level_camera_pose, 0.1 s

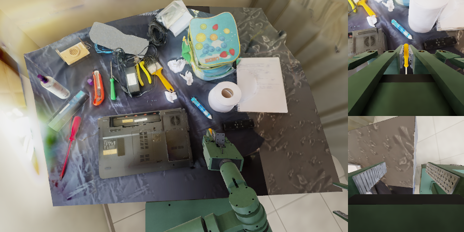R 582 654 -93, -1 96 26, 0 26 -96, 85. L 169 684 131, 3 83 56, 100 0 -5, 11. Camera 785, 4 96 28, 100 -4 0
R645664227499596526500526404085 L542671283503583556600500495011

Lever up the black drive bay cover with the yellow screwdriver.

L539671286501580560600500498005
